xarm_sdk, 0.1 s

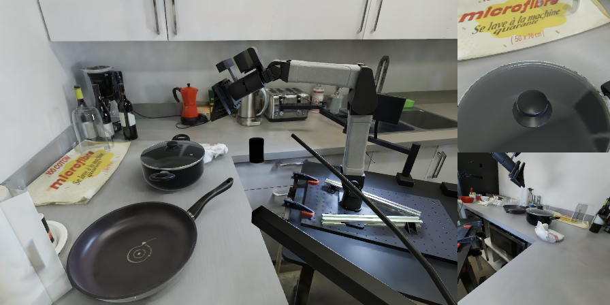R 477 44 281, 87 7 -49, 8 -100 0, 65. Camera 147 779 543, 33 -83 -45, -93 -36 0
arm.set_servo_cartesian([477.5, 43.6, 281.2, 179.7, -60.7, 4.9])
arm.set_gripper_position(752)

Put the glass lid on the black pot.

arm.set_servo_cartesian([476.7, 44.7, 279.0, 179.1, -60.7, 5.5])
arm.set_gripper_position(745)
